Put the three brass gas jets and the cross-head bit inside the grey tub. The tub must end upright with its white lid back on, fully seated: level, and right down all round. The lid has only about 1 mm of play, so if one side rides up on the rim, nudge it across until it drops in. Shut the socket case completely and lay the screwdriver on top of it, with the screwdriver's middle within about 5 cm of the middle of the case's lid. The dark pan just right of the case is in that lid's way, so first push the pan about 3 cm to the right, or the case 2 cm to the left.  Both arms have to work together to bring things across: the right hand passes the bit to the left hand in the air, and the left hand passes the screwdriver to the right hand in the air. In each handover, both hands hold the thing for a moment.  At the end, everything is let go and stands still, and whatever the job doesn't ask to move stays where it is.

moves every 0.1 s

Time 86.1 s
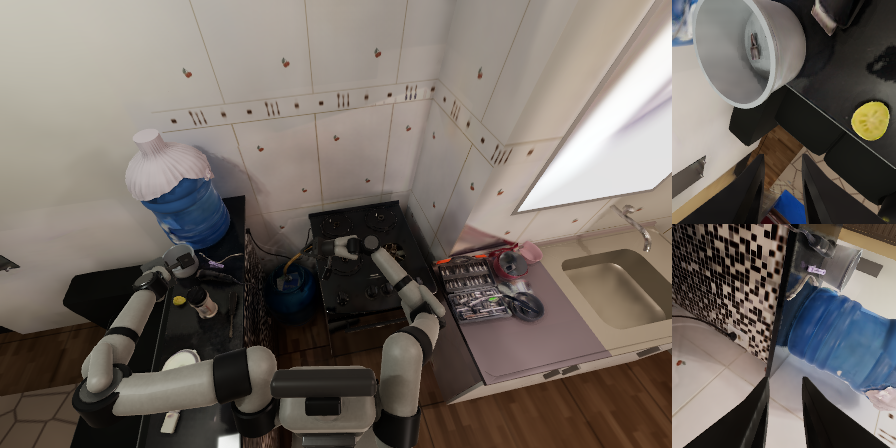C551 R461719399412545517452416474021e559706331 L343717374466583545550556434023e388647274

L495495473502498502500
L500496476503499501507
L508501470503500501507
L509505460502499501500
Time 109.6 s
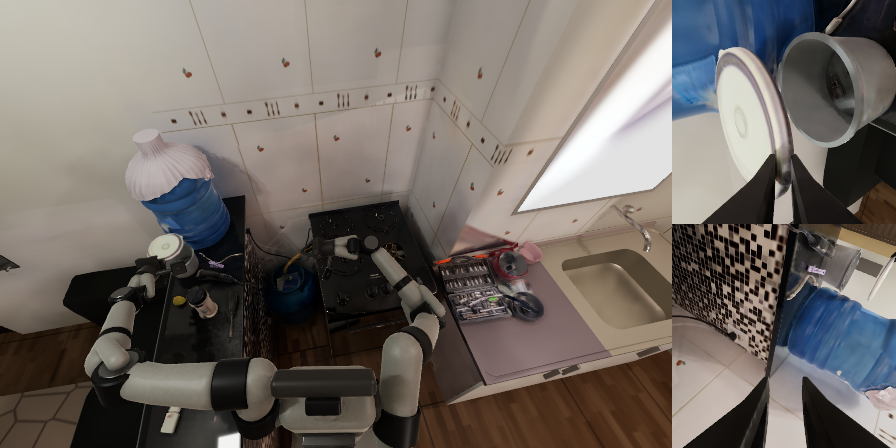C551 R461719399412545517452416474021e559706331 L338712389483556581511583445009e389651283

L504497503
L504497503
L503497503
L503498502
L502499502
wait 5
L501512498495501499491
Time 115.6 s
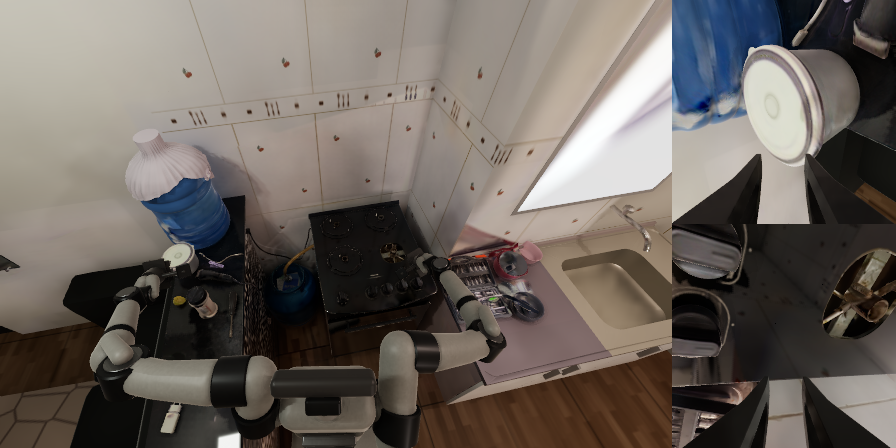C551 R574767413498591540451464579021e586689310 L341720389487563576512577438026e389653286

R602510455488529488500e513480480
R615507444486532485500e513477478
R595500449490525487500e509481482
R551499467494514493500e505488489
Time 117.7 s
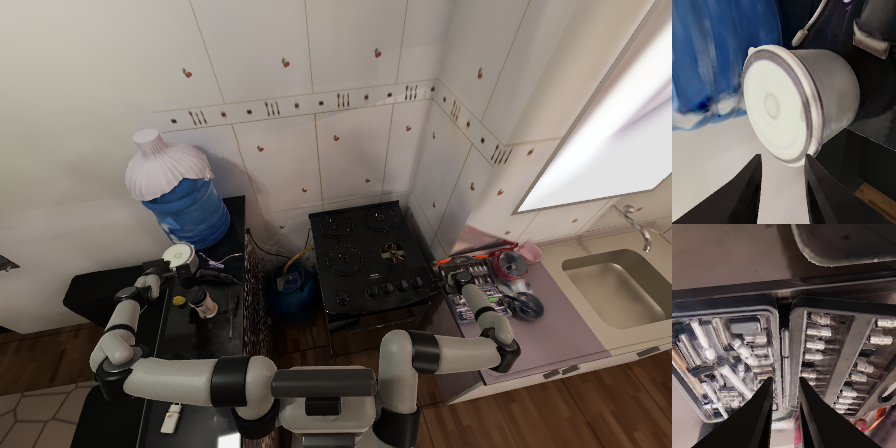C551 R615776390527595517485486598015e590685303 L341720389487563576512577438026e389653286

R501510505502500500495
R500513504502500500495
R498514504
R499509504
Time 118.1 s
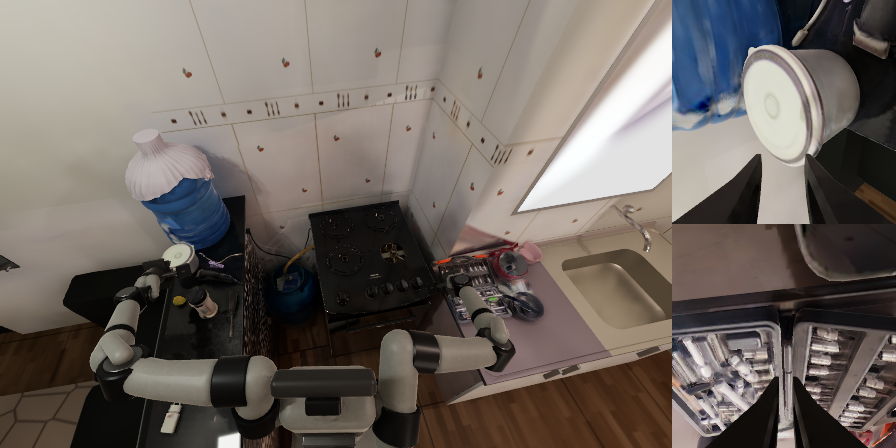C551 R614782390527595517486486598008e589688305 L341720389487563576512577438026e389653286

R500508505
R500509506
R500510504
R499510504
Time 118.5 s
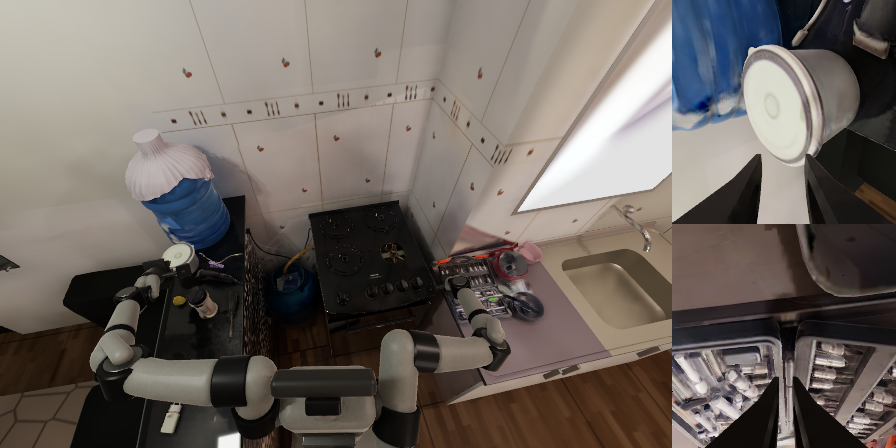C551 R615786391528594517486486598008e588692306 L341720389487563576512577438026e389653286

R500508504
R499506505
R498506504501499500495
R499506504501499500495
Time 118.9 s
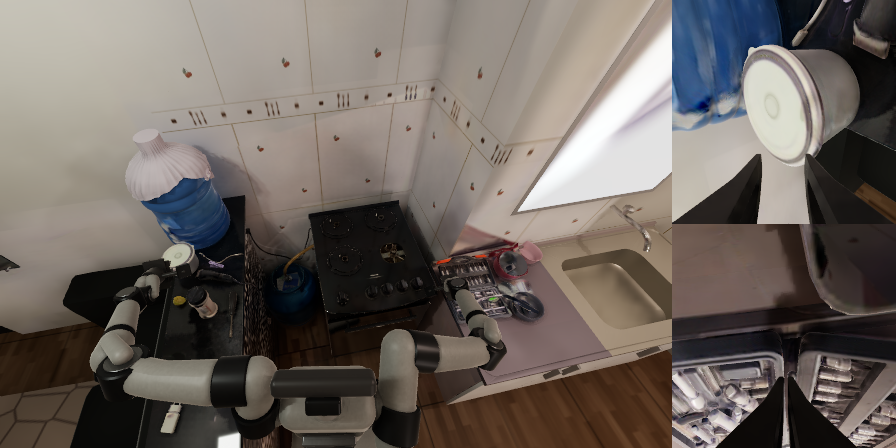C551 R615789391528594517486486598003e587694307 L341720389487563576512577438026e389653286

R500505504
R500504504
R500504504
R499504504
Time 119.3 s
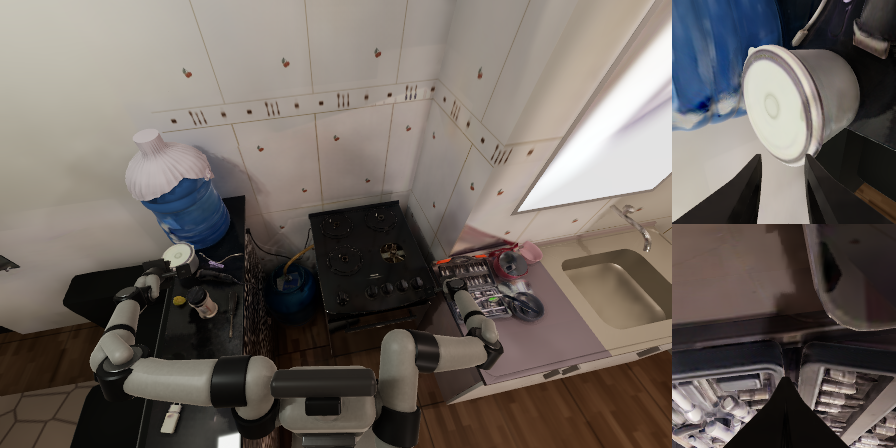C551 R615792391528594517486486598000e586696307 L341720389487563576512577438026e389653286

R499504504
R500502504
R500502504
R500504503
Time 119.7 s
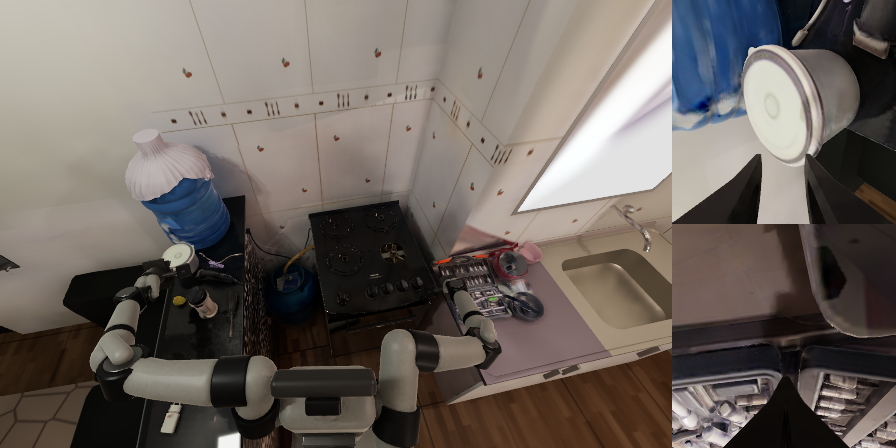C551 R615792392528594518486486598000e586697308 L341720389487563576512577438026e389653286

R499505502
R499506501
R499507500
R499507500
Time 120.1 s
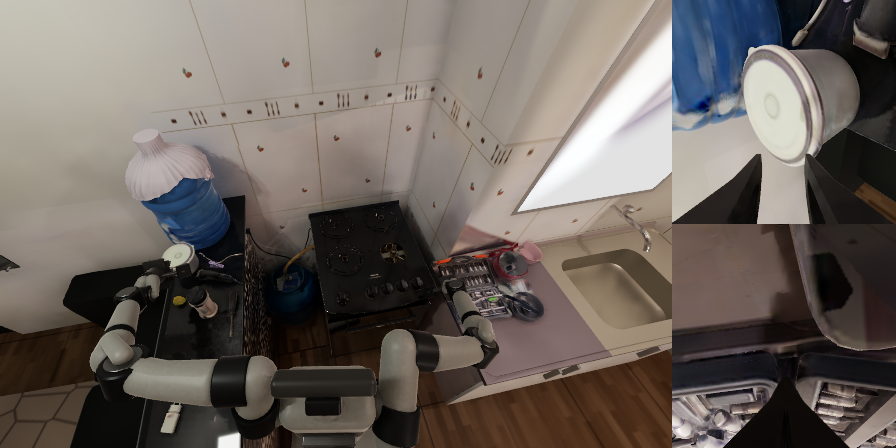C551 R615794392528594519486485598000e585698309 L341720389487563576512577438026e389653286

R500507499
R500506499
R500504499
R500503498
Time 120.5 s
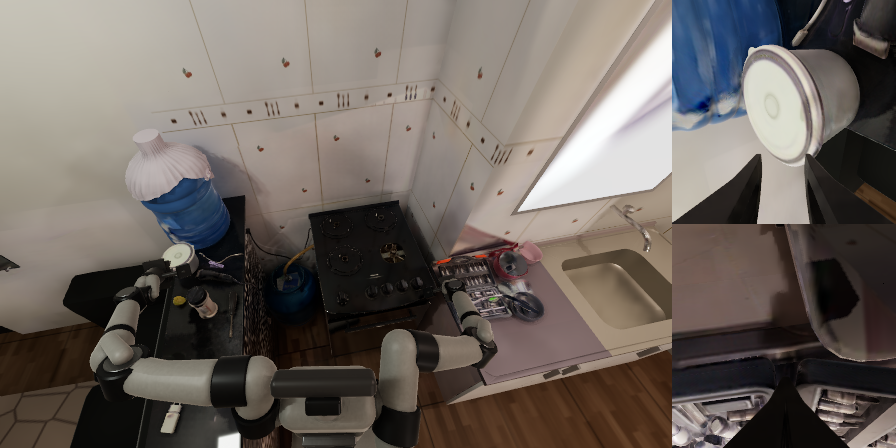C551 R614795393528594519486485598000e584699309 L341720389487563576512577438026e389653286

R500503498
R500503498
R500503498
R501502499
hold
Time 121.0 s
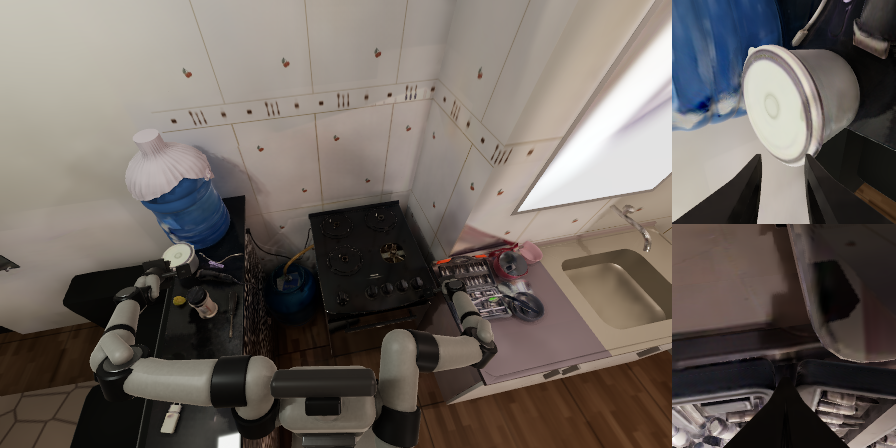C551 R615795393528594519485484598000e584699309 L341720389487563576512577438026e389653286

hold
hold
hold
R501501493499497499500
R502500487498494499500
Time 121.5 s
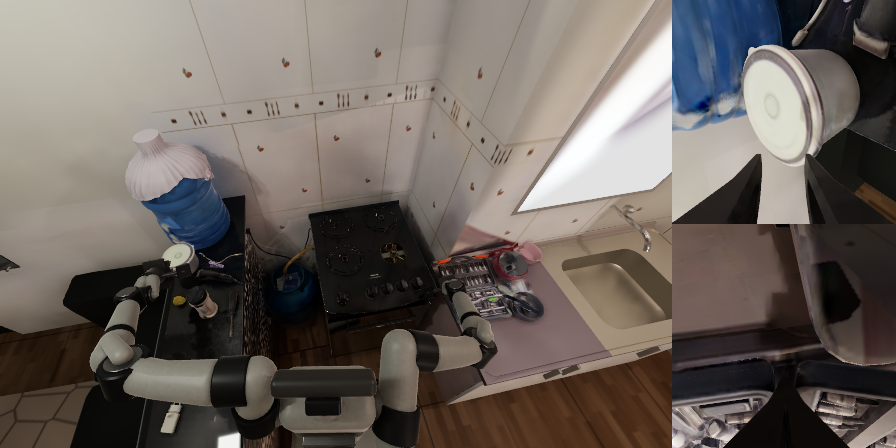C551 R614795392527594520483484597000e585699308 L341720389487563576512577438026e389653286

R499502487498494499500
R501502486498495499500
R501502484497493499500
R502502485497495499500
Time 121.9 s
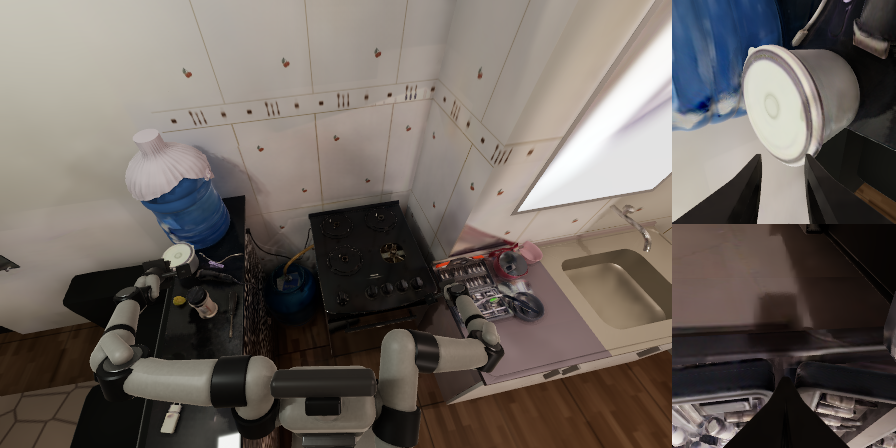C551 R615795388527594521475486596000e587696306 L341720389487563576512577438026e389653286

R502502486497495499500
R502501484497493498500
R502501486497494498500
R503502486497494499500
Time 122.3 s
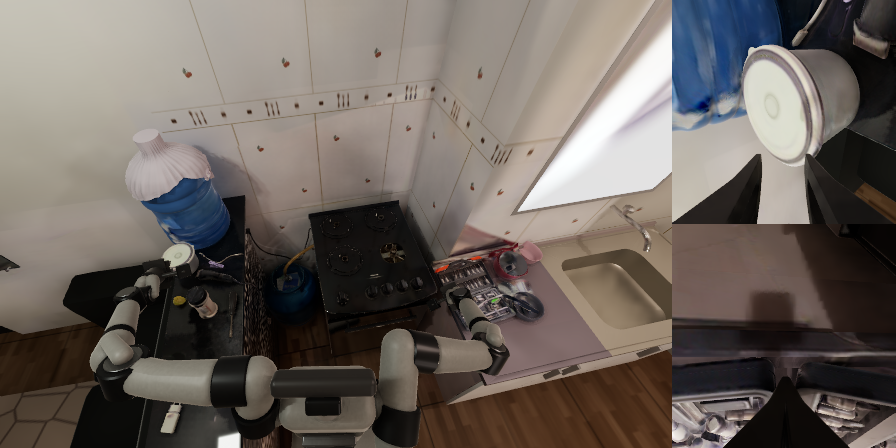C551 R615795384527594520467489594000e588694304 L341720389487563576512577438026e389653286

R503501485498493499500
R503501486498495499500
R505501485497495498500
R505501484497493498500
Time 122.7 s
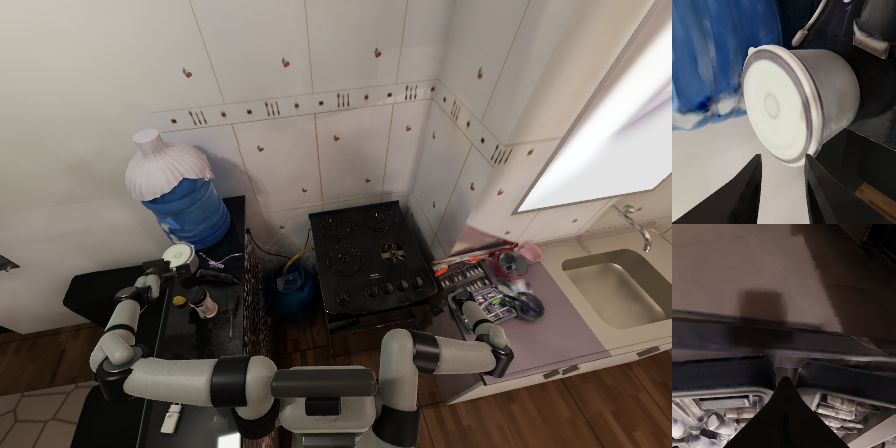C551 R616795380527594521460491591000e590692302 L341720389487563576512577438026e389653286

R505502485497494499500
R503496490498498499500
R500490495
R499486497
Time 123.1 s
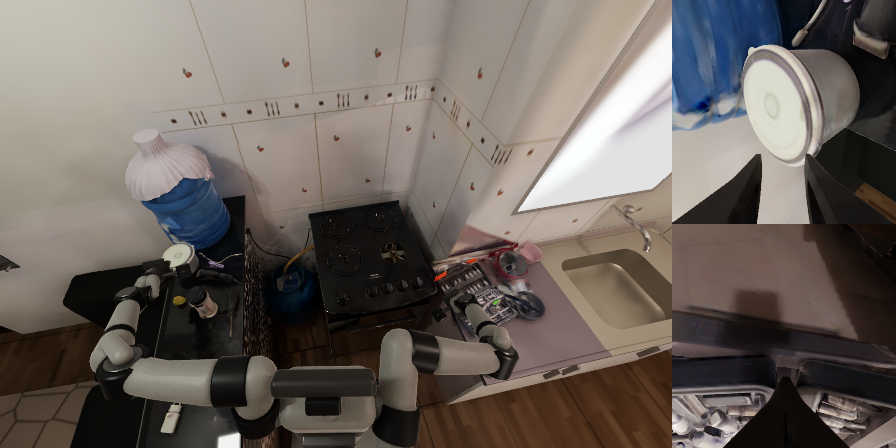C551 R617795375526595519456494590000e591689300 L341720389487563576512577438026e389653286

R498482503
R497485506499496493507
R495488507497491487507
R490492507497489485508
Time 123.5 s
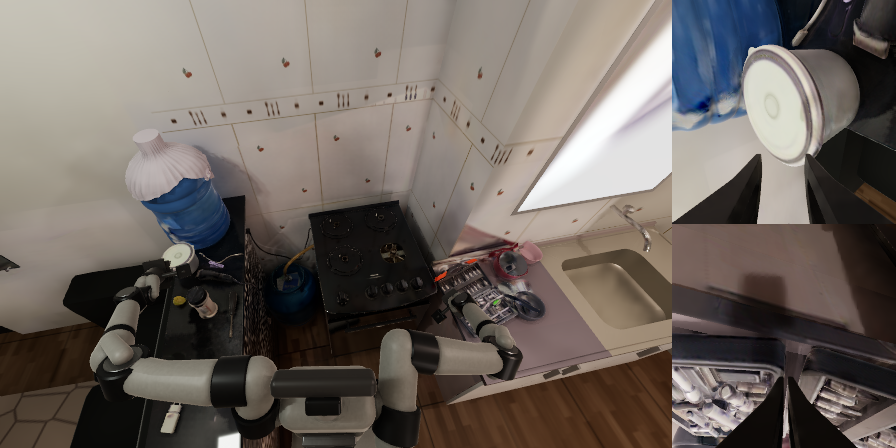C551 R617792374537591517449505586003e591687299 L341720389487563576512577438026e389653286

R490492508497489485505
R490492508497489485506
R489491509498489485505
R488491509498490486506
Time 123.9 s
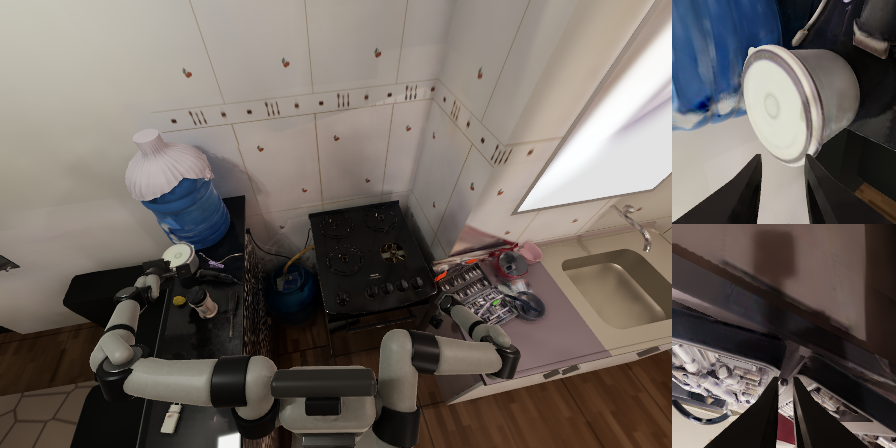C551 R614791374554582518440523576010e590687300 L341720389487563576512577438026e389653286

R488492509497490486500
R488492510497489485506
R487492510498489486505
R487492509498489486506
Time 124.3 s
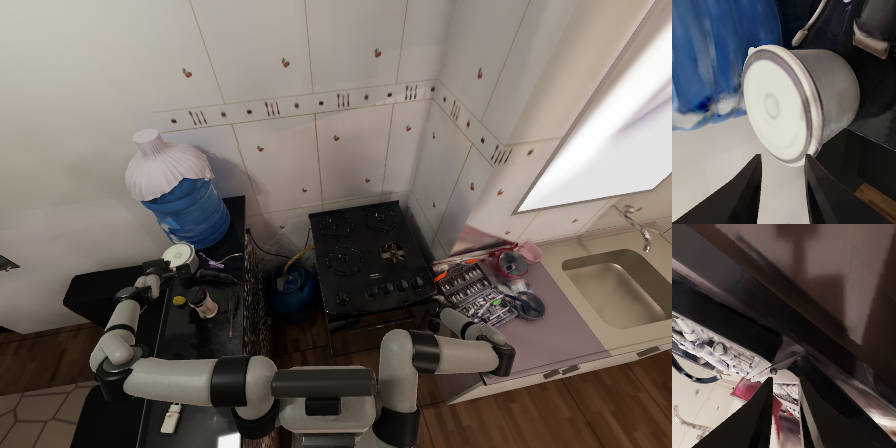C551 R611790374568570522436542564017e589689301 L341720389487563576512577438026e389653286

R488492508498489486500
R488492508497489486506
R487492508497489486500
R487492509497489485506
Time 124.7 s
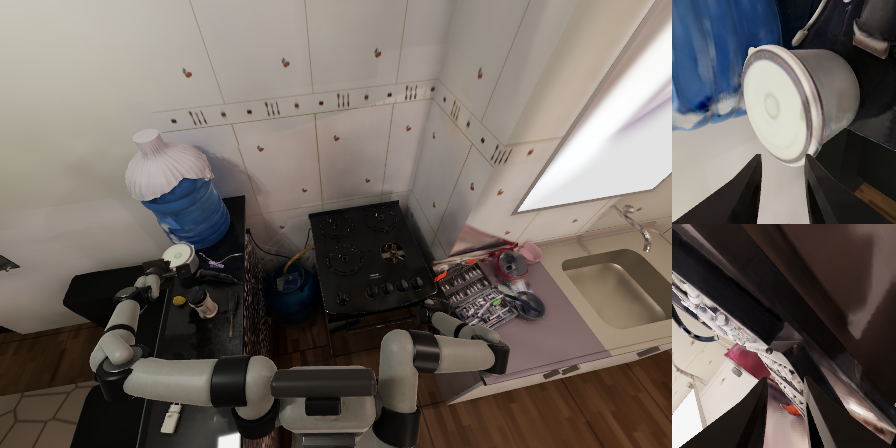C551 R608789375578555529438559552024e588692303 L341720389487563576512577438026e389653286

R487493508497489485500
R489495508497489486506
R493495508496490485500
R496495508496490485500
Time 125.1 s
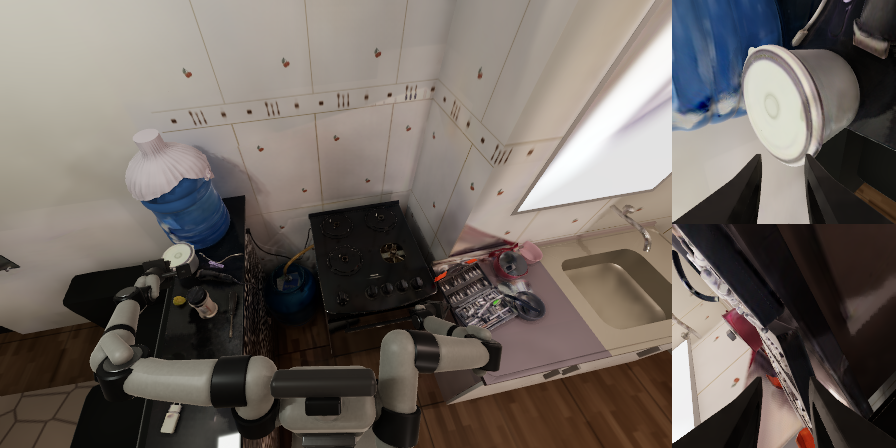C551 R605789376583541538446575538030e585696305 L341720389487563576512577438026e389653286

R494496509497489485500
R496497509498490487500
R497499508498492489500
R497498508498493490500
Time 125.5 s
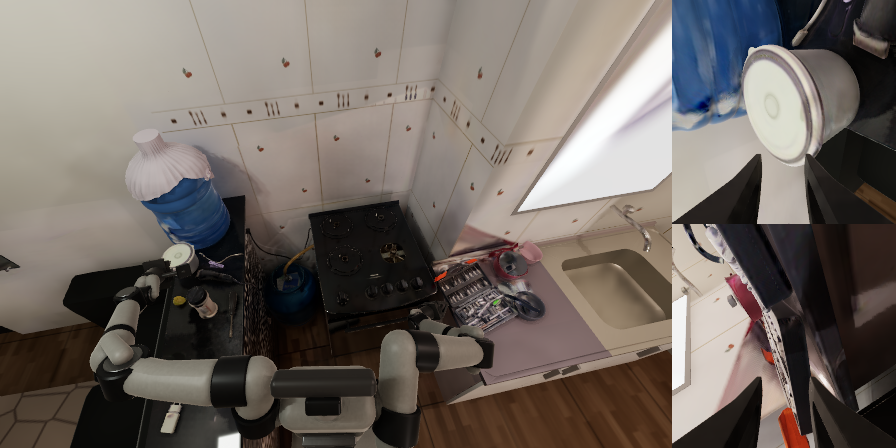C551 R605789378584528547455584529030e583699307 L341720389487563576512577438026e389653286

R497499506498494491500
R498500506498494492500
R499501506498494491500
R499500505498495493500e491500511
